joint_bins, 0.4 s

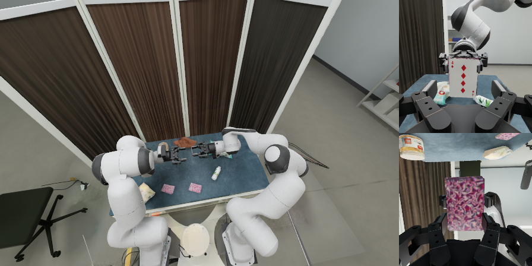R joints -56 43 60 -127 60 118 -5, 494 -6 225, -9 99 -6, -100 -8 2, 53. L joints 1 21 6 -134 -89 89 110, 484 57 210, 10 -99 -3, -99 -10 1, 85. Camera -124 -23 1151, 65 -3 -76, -6 -100 -1

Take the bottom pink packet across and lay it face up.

129 128 128 128 129 128 128 130 128 128 128 128 129 128 128 254
